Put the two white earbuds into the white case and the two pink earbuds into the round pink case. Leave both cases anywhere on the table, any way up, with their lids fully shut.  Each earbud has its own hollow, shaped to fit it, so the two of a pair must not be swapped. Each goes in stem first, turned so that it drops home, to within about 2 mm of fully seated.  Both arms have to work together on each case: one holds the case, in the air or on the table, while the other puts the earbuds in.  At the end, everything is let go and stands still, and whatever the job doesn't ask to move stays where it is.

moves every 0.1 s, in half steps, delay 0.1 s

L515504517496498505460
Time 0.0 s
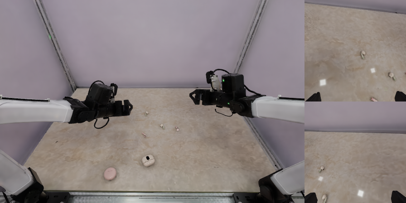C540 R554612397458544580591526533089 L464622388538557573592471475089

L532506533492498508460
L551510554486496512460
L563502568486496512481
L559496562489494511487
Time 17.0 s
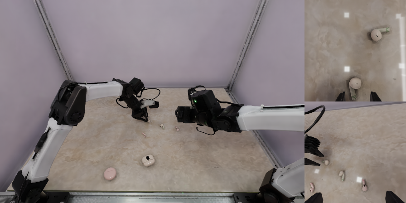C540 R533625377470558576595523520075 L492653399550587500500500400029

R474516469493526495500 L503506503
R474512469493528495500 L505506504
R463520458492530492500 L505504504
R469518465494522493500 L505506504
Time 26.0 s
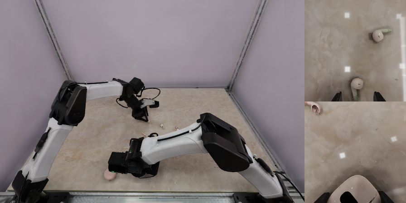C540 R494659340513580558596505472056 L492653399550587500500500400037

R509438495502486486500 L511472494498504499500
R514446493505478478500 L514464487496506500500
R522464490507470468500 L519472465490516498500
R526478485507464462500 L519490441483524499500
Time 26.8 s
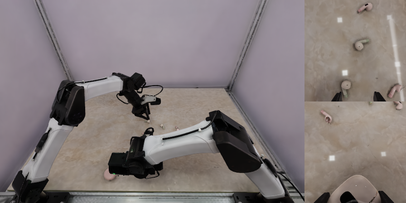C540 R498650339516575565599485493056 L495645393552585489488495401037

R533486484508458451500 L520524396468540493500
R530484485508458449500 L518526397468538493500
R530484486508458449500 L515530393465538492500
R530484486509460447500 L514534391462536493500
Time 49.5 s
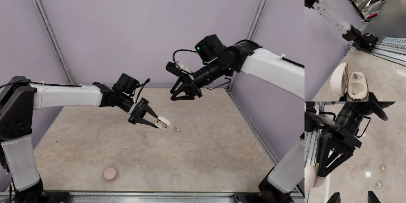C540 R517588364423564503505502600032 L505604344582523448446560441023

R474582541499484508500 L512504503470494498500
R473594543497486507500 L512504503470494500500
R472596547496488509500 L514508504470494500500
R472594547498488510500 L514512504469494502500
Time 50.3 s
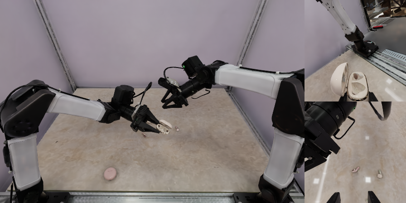C540 R510610377420560495495502600032 L507612345586511449449534421023

R478596543497490512500 L516510498471492501500
R478594543497490512500 L516510498471492501500
R476592542498488510500 L517510501471490501500
R474590541498488510500 L517510505471488501500
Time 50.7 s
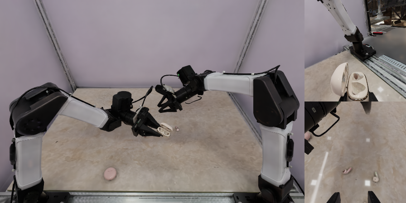C540 R506624384419558492492502600032 L507616344586505450450519416023

R472582545500488511500 L517510507471486501500
R472572547503490514500 L518510510473484502500
R474564546503490514500 L518508510473484502500
R478560543503490514500 L518506510476484501500
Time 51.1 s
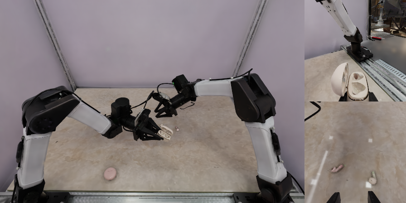C540 R503638391418556489488502599032 L508620343587501451451503413023

R480554537501490513500 L517504511478484500500
R484546528500492511500 L517502511483484499500
R489532517498492510500 L515498511488486497500
R491526511499494508500 L515496511491486496500
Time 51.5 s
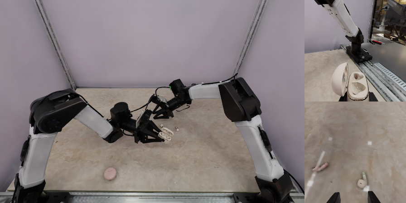C540 R500647397417554487485500599032 L509622343589498454454491412023

R492522509499494508500 L515498511493488497500
R493522510497494507500 L512500512493488497500
R496524509495494507500 L512500512494488498500
R497526507495496507500 L512498512494488498500
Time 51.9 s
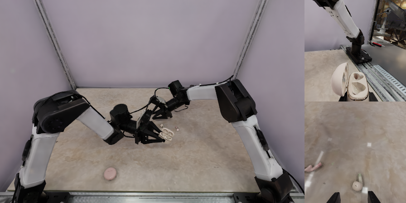C540 R498649399416553487484498599032 L509623343589496455455487412023

R498526504493496506500 L512500512496488498500
R499528502493496506500 L513500510497488497500
R497522503494496504500 L513500510497488497500
R500518500494496504500 L513500510499488497500
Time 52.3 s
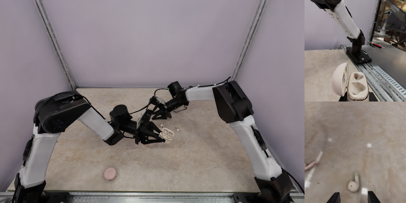C540 R498652400416552486483498599032 L509623344590496456456484412023

R501512498494496504500 L511496511500488496500
R502510494494496504500 L511494511502490496500
R502512494492498503500 L511494511502490494500
R505514493492498503500 L511496511502490496500
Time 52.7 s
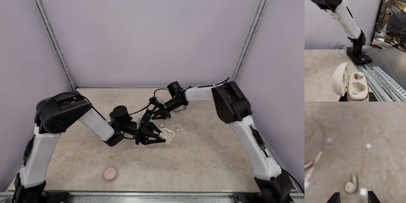C540 R497652401415551486482497598032 L510624344590495457457482411023

R505512493492498503500 L508496508502494496500
R504508495493498501500 L504496506
R502504496 L503496503
hold
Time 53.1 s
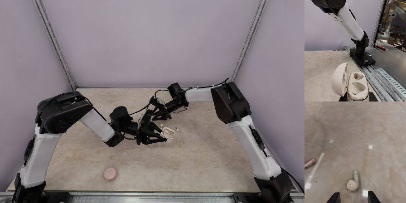C540 R498654401415550484482500598032 L511623345592494460460483410023

R499498497
hold
hold
hold
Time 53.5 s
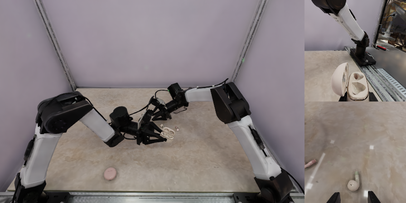C540 R498654401415550483481501598032 L511624345592494461460483410023

hold
hold
hold
R493508497501496498500
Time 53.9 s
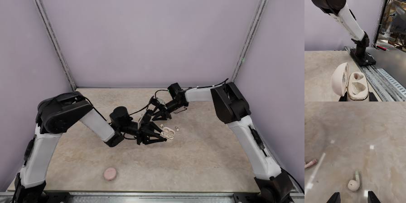C540 R498654401415550483481501598032 L511623345592494461460483410023

R486514496501492498500
R482522497501490498500
R484528491499492497500
R485530483496492498500
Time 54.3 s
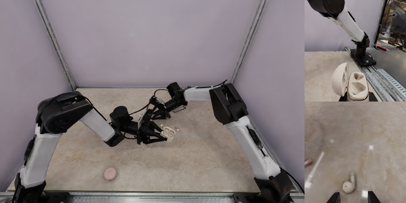C540 R497654403415550483479499598032 L511623345592494461460484410023

R484524480496492498500
R478516484498492499500
R478512486
R478512484
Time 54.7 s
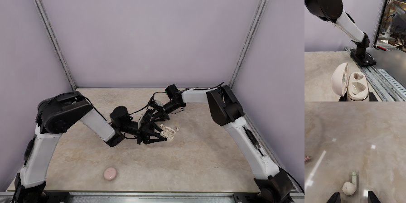C540 R495658402416551480477500597032 L511623345592494461460484410023

R483512484
R486510487
R491508492
R492504494
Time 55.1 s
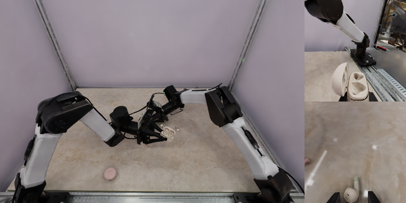C540 R494659400417551479475500597032 L511623345592494461460484410023

R492504494
R492502494
R493502495
R493502495
R496502498
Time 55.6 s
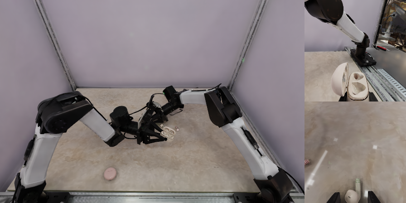C540 R493659400417551478475501597032 L511623345592494461460484410023

hold
hold
hold
R499502502500502500495
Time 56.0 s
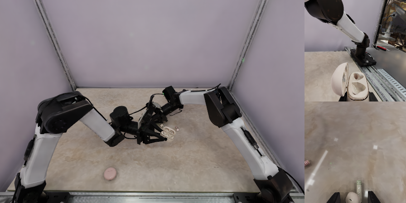C540 R493659399417551478475501597032 L511623345592494461460484410023

R498504499500504500495
R499504497500504500494
R500506496498504499494
R500504494498502499494
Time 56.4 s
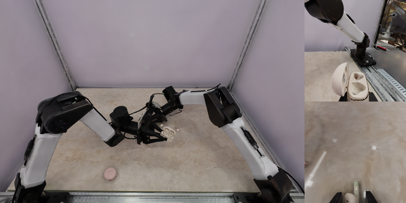C540 R492660400416550479476500597025 L511623345592494461460484410023

R502500496499502497494
R502500494499500497494
R503500493499500497494
R503500493499500497494
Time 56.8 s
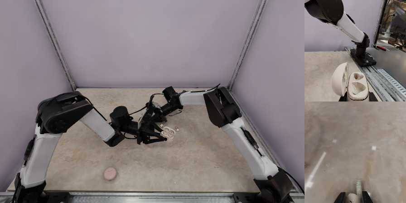C540 R492660400416550479477500597018 L511623345592494460460484410023

R503500493499500497495
R505500493500500496495
R504500495500500496507
R504502495
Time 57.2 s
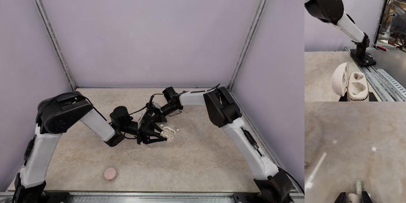C540 R492660400415549479476500597018 L511623345592494460460484410023

R505502498
hold
hold
hold
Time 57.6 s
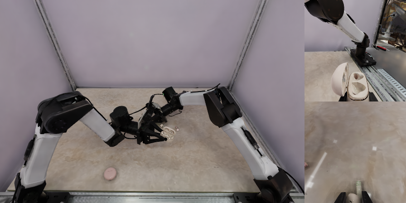C540 R492660399416549479476501597018 L511623345592494460460484410023

hold
hold
hold
R501490503
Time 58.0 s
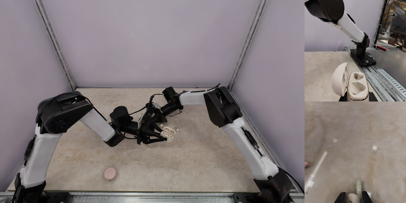C540 R492660399416550479476501597018 L511623345592494460460484410023

R501482503
R501468503
R498454504
R498440506
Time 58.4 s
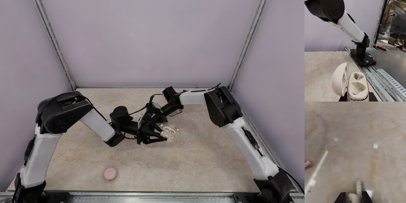C540 R493660398417552478476503597018 L511623345592494460460484410023

R495426507504500506500
R495408507509498508500
R496394505514496508500
R507378490523492503500
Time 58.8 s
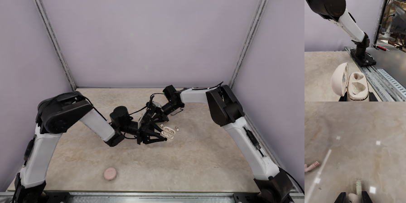C540 R495656397419554477477507597018 L511623345592494460460484410023

R517368475528486496500
R531362457535482489500
R545362441538478481500
R554372429539476475500
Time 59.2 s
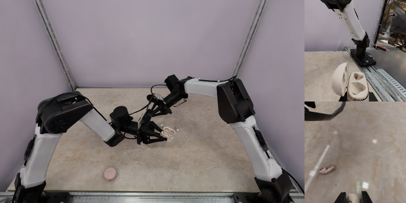C540 R498639393423561480472496596018 L511623345592494460460484410023

R558382425538474472500
R560392425538474471500
R564398425537476470500
R563398427537476468500
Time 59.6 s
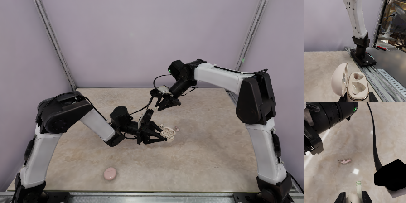C540 R506619382434574485460482590018 L511623345592494460460484410023

R565392430537478468500
R555398436539478469500
R546404441540478471500
R531438448540478471500
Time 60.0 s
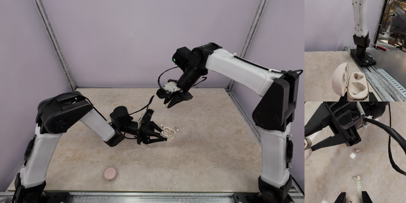C540 R515604371449586492446475580018 L511623345592494460460484410023

R519466454540478471500
R505492463540478471500
R496512468540480471500
R491522475540482471500
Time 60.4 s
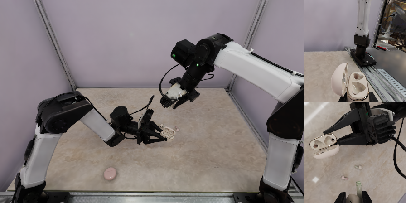C540 R518599360464593503431471567018 L511623345592494460460484410023

R484522480544482473500
R477514488546484478500
R473508491549484482500
R472508490549484482500
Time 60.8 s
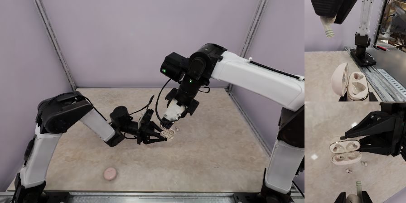C540 R519604351481597514418476552018 L511623345592494460460484410023

R472508490548484483500
R474500504536490491500
R474504511529494497500
R474504515525498502500
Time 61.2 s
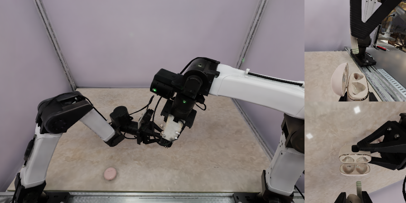C540 R517607345491595529410479539018 L511623345592494460460484410023

R474512511523498503500
R470510505518498503500
R468504508514500508500
R469502513512502512500
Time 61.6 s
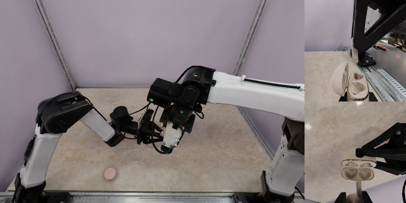C540 R517610345495593536408482534018 L511623345592494460460484410023

R470508514511502511500
R472512510508502512500
R468508508508502512500
R470500509507504514500
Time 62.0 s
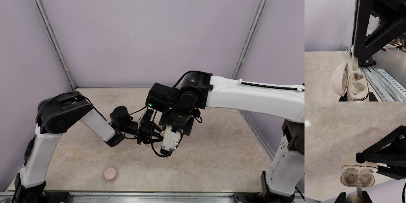C540 R517613344496592538407482533018 L511623345592494460460484410023

R471494512507504514500
R473492512505504513500
R475492513505504513500
R476492511505504513500
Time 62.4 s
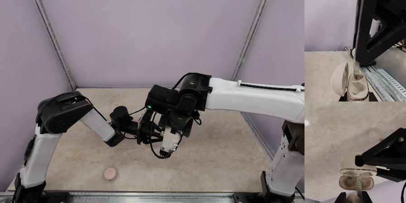C540 R516613344495592539407482532018 L511623345592494460460484410023

R476492511505504513500
R478494510503504512500
R483496508502504510500
R490498504502504505500
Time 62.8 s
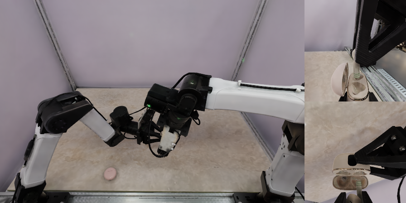C540 R514613345492591540408478533018 L511623345592494460460484410023

R495498502
hold
hold
hold
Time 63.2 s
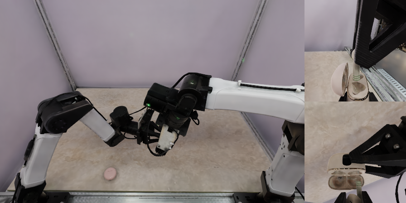C540 R513612346491591541409475534018 L511623345592494460460484410023

R498504499
R498506499500504500500
R497510497499506502500
R497516497499510502500
R495520496499510502500
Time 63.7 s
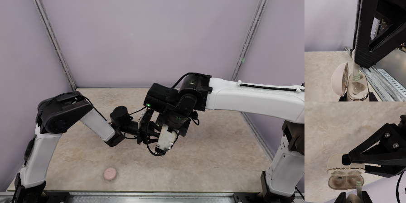C540 R513612346490590542410474536018 L511623345592494460460484410023

R497524497500508500500
R499528497
R499528497
R498522499
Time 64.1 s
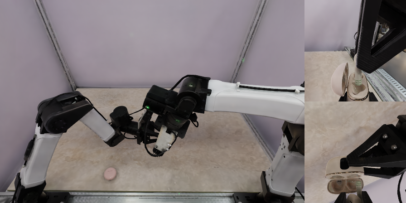C540 R513613345490590542412472539018 L511623345592494460460484410023

R498518499
R498516499
R501516498
R501516498
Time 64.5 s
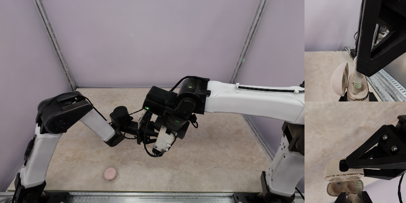C540 R512614345490590543412472539018 L511623345592494460460484410023

R501516498
R501514498
R500512500
R500506500
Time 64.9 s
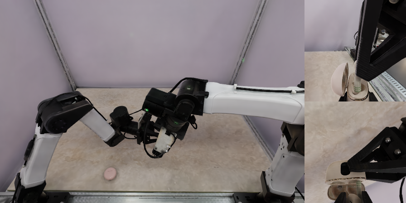C540 R512615345491590542412473539018 L511623345592494460460484410023

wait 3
R498500506
R497500512
R495500511
R498498510
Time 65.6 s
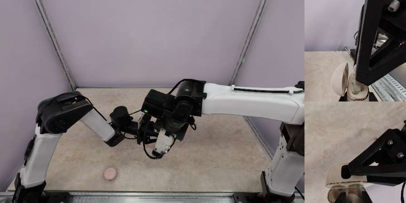C540 R512616345492590542412474539018 L511623345592494460460484410023

R497494507
R497492507
R497492507
R498496506
R496498505
R496502505
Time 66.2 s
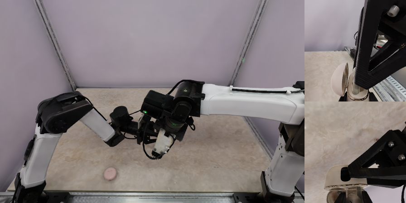C540 R512617345492590542412474539018 L511623345592494460460484410023

R497504503
R497508501
R496512500
R496512500
R497510501
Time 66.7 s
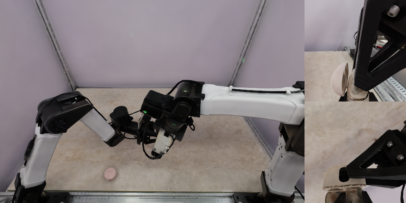C540 R512617346492590542412474539018 L511623345592494460460484410023

R498508499
R498506499
R498508499
R500508500
R500506500
R498504499
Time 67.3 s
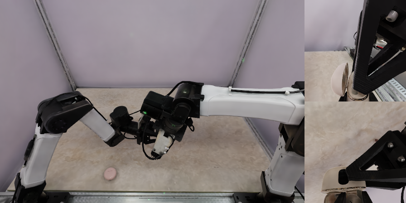C540 R511618346492590542412474539018 L511623345591494460460484410023

hold
hold
R501500498498500499514
R501500498498500499509
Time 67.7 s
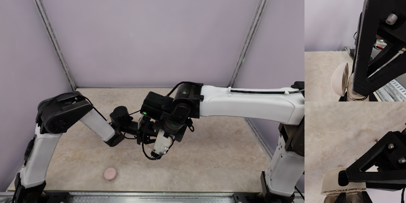C540 R511618346492590542412473539019 L511623345591494460460484410023

R501500498498500499506
hold
hold
hold
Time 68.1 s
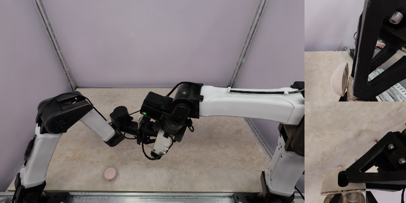C540 R511618346492590542412474539027 L511623345591494460460484410023

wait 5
R504484500500500500506
R507472499500500500506
R512450497
R517436496 L499498502
R527436498502508501500 L495496511500494500500
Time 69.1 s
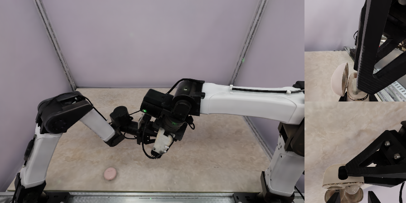C540 R511615345491591541412474539032 L511623345591494460460484410023

R537442500499516502500 L491492520500488500500
R547462507496530505500 L484484537501480498500
R555474513496542509500 L478478552499472497500
R558482516495550513500 L470472566499464497500
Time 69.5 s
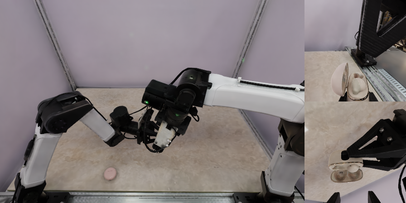C540 R514609346494591540414474545032 L511623346592494462462483409023

R558482516496554516500 L463462571500460496500
R562484513495558517500 L461454571500460494500
R563486511495558517500 L460454570500460494500
R563492511495560517500 L458458569500460496500
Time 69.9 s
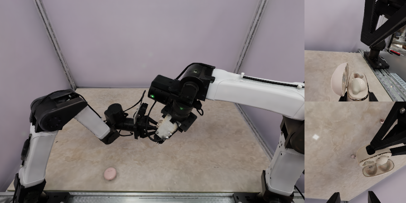C540 R521609349499592538429472565032 L507621356597493478477483404023

R563494509495560517500 L454462567498458495500
R561496509493560517500 L454462563498460495500
R561496509493558517500 L455464559498462495500
R561496509493558517500 L462470549500470496500
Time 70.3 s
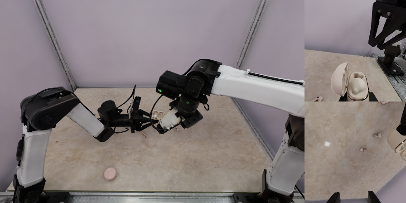C540 R528609352502594535451471582032 L502617364599491494493482402023

R561498509494558515500 L467474536499476497500
R560498508494558515500 L475480522499484497500
R558498507494558515500 L482484512498488499500
R559498505496558516500 L484484506499492497500
